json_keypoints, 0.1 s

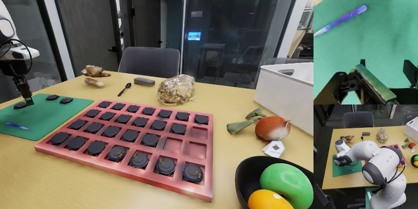R 415 377 60, 1 5 -100, 33 94 5, 60. Camera 156 -345 330, 78 41 -47, 46 -89 -2
{"arm": {"points": [414.3, 370.6, 179.5, 401.8, 339.1, 57.7, 428.4, 414.2, 61.7]}}

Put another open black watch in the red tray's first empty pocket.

{"arm": {"points": [417.8, 410.0, 174.7, 402.9, 373.3, 54.6, 432.5, 447.3, 54.8]}}
